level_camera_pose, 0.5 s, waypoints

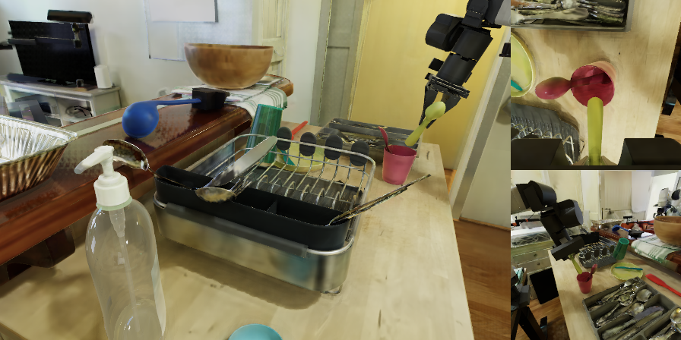R 385 201 678, -29 95 8, 86 30 -41, 13. Camera 380, 1 44 90, 100 -2 0
R596550420471595508586530459013

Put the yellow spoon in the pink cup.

R595556423473596504586526457000
